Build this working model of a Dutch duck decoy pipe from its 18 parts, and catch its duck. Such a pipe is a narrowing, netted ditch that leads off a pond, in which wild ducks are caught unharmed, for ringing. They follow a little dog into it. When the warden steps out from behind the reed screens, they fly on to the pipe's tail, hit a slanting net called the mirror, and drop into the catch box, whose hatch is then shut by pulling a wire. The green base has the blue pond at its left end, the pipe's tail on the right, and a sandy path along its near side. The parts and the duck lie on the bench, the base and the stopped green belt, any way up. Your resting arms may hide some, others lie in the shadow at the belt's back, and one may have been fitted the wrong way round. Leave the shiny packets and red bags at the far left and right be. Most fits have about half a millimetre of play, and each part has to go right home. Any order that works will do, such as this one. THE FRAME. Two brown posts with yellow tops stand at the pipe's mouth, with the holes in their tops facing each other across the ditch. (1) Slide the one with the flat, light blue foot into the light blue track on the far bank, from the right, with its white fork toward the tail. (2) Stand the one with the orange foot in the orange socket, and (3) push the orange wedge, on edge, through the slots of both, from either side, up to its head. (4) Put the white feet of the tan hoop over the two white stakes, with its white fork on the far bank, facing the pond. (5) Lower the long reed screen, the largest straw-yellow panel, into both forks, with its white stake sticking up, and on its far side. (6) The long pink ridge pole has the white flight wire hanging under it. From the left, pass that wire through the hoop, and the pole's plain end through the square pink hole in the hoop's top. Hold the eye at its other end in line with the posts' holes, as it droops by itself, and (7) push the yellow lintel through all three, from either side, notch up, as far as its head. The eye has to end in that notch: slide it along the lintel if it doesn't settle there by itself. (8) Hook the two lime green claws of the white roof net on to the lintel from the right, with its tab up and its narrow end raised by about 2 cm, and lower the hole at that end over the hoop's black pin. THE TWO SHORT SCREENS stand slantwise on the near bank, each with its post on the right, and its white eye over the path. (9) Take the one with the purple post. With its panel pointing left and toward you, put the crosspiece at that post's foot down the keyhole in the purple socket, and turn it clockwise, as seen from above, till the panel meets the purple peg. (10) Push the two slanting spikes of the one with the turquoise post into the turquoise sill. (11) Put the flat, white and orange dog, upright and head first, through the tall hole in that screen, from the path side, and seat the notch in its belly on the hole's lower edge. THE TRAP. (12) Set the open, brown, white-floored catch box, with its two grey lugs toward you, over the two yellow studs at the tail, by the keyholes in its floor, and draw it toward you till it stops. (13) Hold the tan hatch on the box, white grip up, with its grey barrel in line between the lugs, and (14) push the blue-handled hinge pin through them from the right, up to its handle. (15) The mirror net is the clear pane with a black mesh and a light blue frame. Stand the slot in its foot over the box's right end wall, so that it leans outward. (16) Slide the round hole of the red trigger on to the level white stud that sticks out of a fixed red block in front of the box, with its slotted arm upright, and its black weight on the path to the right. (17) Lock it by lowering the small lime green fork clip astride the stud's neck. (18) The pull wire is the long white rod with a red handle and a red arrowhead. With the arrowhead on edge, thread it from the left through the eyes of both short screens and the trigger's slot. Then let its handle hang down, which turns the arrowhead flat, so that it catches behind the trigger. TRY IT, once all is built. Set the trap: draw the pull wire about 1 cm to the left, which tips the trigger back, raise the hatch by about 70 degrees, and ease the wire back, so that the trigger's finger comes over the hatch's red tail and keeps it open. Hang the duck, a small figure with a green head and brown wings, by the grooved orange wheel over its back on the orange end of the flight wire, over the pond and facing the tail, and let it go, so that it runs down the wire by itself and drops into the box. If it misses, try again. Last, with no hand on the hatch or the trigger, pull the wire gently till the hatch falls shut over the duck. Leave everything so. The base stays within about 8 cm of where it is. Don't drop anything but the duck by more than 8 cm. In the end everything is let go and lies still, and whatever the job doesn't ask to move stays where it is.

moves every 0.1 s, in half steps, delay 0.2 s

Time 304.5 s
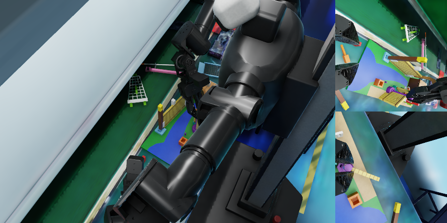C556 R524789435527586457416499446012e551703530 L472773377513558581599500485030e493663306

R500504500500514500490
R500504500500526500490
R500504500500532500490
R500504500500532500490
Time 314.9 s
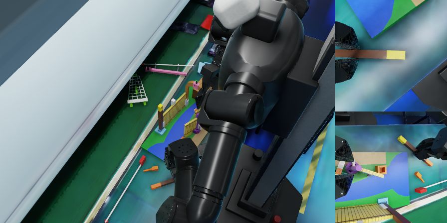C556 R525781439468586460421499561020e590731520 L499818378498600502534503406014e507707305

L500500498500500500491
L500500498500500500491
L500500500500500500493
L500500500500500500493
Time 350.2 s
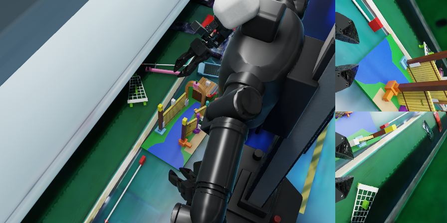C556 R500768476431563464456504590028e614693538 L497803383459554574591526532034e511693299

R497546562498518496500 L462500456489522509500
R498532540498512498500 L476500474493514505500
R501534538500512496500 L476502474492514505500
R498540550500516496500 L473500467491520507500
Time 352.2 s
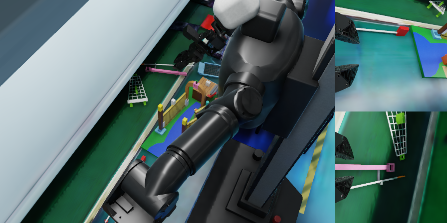C556 R498801520433573512516499599028e615712529 L470802348496574567575547453035e483675313

L455496460483532515500
L457494464483530515500
L455496464483530515500
L461494464481532514500
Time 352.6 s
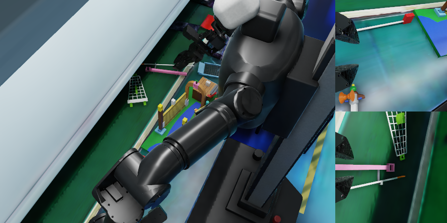C556 R498801519433573512516499599028e615712529 L463802340503581558557546432035e479671317

L461496466481532514500
L466494471483530515500
L470494471483530515500e495476514
L472494473481530512500
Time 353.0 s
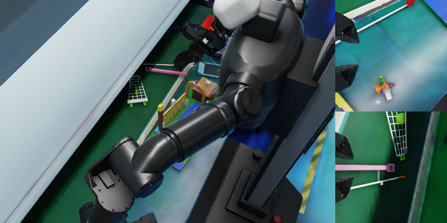C556 R498801519433573512516499599028e615712529 L456801332507589545535540415035e476667322

L472494475481530512500
L474494478481532512500
L478494476481532512500
L478494480481530512500
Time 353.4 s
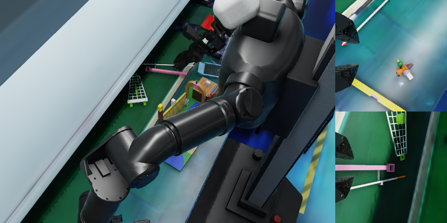C556 R498801519433573512516499599028e615712529 L450800326507595531511530405035e474662325

L479494482483528511500
L489496491489518507500
L491496491489516507500
L491496487489518507500
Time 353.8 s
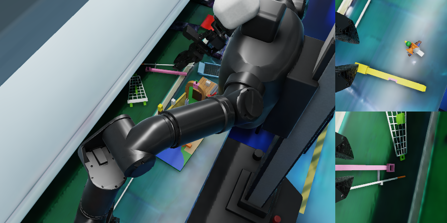C556 R498801519433573512516499599028e615712529 L446799321504598517490517402035e473657329

L489496491489516507500
L493498493492510505500
L494498497494510503500
L493498493492514505500e502494498
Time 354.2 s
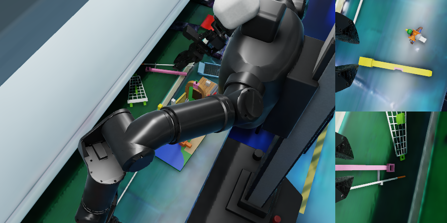C556 R498801519433573512516499599028e615712529 L445799319501600509478509403035e472655331

L491498491490516505500e504492498
L492498495492514505500
L494498499496508504500
L496498504
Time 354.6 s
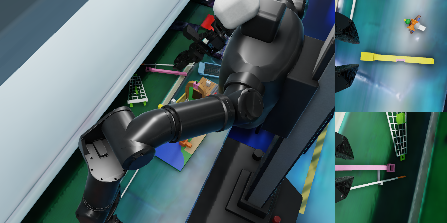C556 R498801519433573512516499599028e615712529 L444798317499600502468502405035e472654331

hold
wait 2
R480520504 L496530500
R461538507 L494556499
R457540508498500502500 L498562500
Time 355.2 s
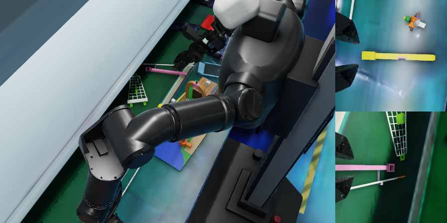C556 R497802519433573512516499599028e615713529 L443799317498600501466500406035e472654331

R467532509 L496550500
R477528508 L496540502
R482522504 L498534500
R486518505 L498528500
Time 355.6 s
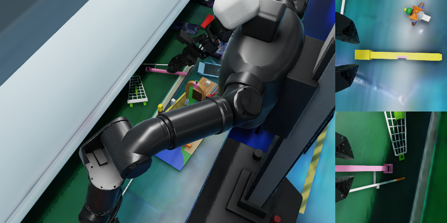C556 R490809520433573511516500599028e610721525 L442809316498600501466500406035e470663330

R490516505 L498522500
R496510504 L498512500
R496508502 L498510500
R496508504 L496510500
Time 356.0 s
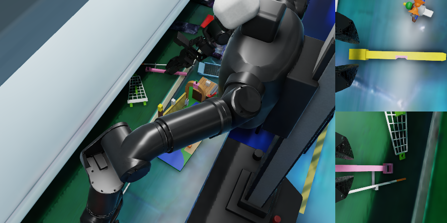C556 R488812521433573511516500599028e607724524 L442814317498600501466500406035e470668330

R496510504 L498512500e505510490
R496510504 L498512500e505510490
R496510502 L498512500
R496510502 L498510500
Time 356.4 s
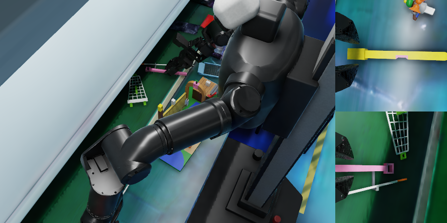C556 R487814521433573511516500599028e606725523 L442816316498600501466500406035e470670330

R498506502 L500506500
hold
R500500504500500500484 L498500500500498502485
R500500504500500500484 L498500500500498502485
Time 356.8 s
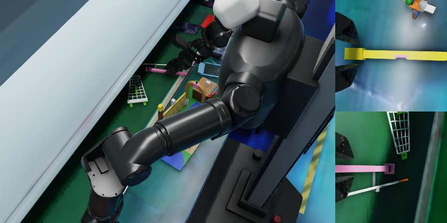C556 R486815521433573511516500599028e605726522 L442818316498600501466500406035e470672329

R500500502500500500488 L500500502502500502488
R500500502500500500495 L500500500500500500495
hold
hold
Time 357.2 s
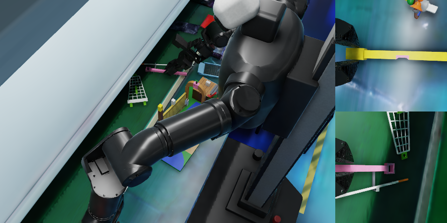C556 R486816521433573511516500599014e605726522 L442818317497600501466500406021e470672329

hold
hold
R500500500500500500487 L498500500500500502488
R500500500500500500487 L498500500500500502488
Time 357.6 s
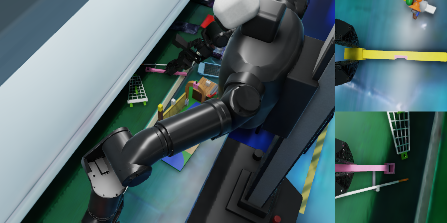C556 R486816521433573511516500599013e605726522 L442818316498600501466500406020e470672329

R500500500500500500490 L502500500500500500490
R500500500500500500490 L504500500500500500490
R500500500500500500490 L504500500500500500490
hold
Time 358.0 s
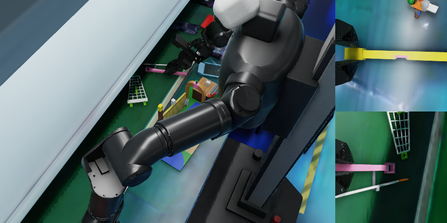C556 R486816521433573511516500599012e605726522 L441818317497600501466500406020e470672329

hold
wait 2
R494468497 L502472500498496500490
R488434495 L502442502494492499490
R477422488487492507490 L513436513488480501490
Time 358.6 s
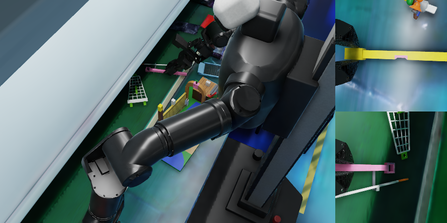C556 R487815521433574511516500599012e605725523 L442817316497600500467499406020e470670329

R476432480475486512490 L524444520482470500490
R483448484469486513490 L548454530484466495490
R487456485467484513490 L553460535489466493490
R495466488469484511490 L561468535491468491490
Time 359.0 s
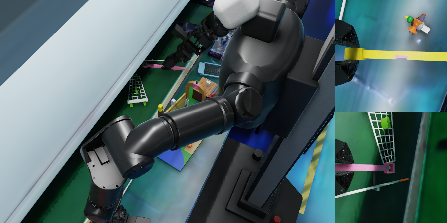C556 R483802517429571497509513599012e606720527 L446806318498599490483489402020e472659329

R495466488473484510490 L563474534493468489490
R497476492483490507490 L542482524497480492490
R495474492483490507490e500504498 L542486524497480492490
R496468480475486510490e496506496 L556484527495472488490e511492489
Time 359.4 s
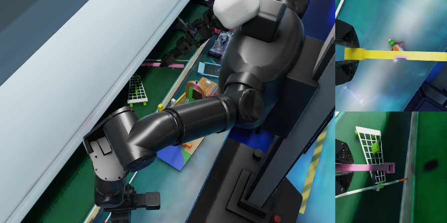C556 R482794513426562474495534594012e607717530 L458800325507598484505483402020e474653330

R495474488481490508490 L548486526497480490490e511494487
R499474486481488506490 L546488528499480490490
R496464474475484508490 L557488531497472488490
R498474482481488506490 L548490526499478488490
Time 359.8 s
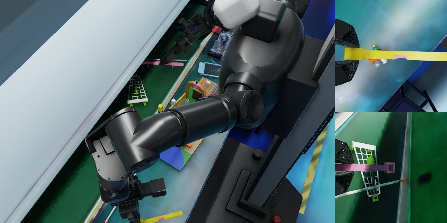C556 R481789510426553459485546587012e606717530 L467797329517597483520479404020e475651328

R498472478481486506490 L550490526499480488490
R501464468477482508490 L557488531497474484490
R498470476481486508490 L548490528499480486490
R500472472481484506490 L546492528501480488490
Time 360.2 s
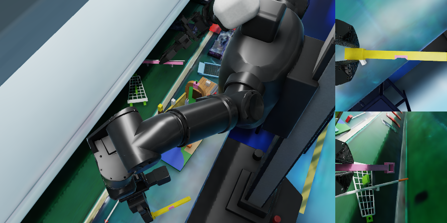C556 R481782505429541443472558577012e604718530 L478795334529594485535475410020e476651328

R503464462477480508490 L557490533499474484490
R498470472483486507490 L546492524499480486490
R501472466483484507490 L544492526499480486490
R506462452479476508490 L555488535500474482490
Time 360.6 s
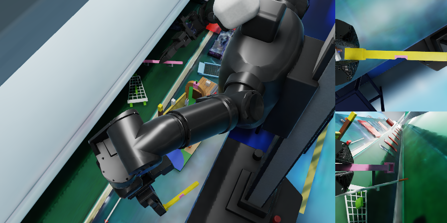C556 R481775499434528430460566564012e599720530 L489793340541591490546470417020e476652326

R503472464486482505490 L544492528501482486490e508512483
R503472464486484505490 L540492526499482486490e510516481
R509464449481476506490 L549490532500474482490
R506472456486482505490 L540492528501482486490
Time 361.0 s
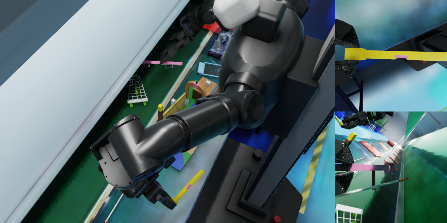C556 R483768491443516419449571550012e594722529 L498791346551586496555464424020e477654324

R504474456488482505490 L536494521499484486490
R511470443484476505490e469518485 L544490528498478482490
R509472445486478503490 L540492528499480484490
R509474447490480503490 L536492525501482484490
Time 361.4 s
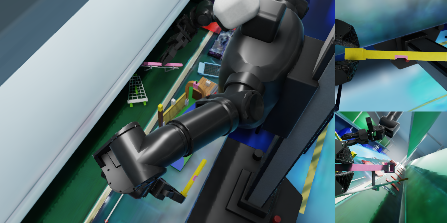C556 R485762482456505410440573533012e589724528 L506789351561579504561457433020e478656322

R513472441490476503490 L538492527500480482490
R514474435488476501490 L534492527500480482490
R514478433490476499490 L532492525499482484490
R516482429492476497490 L532494525499480484490
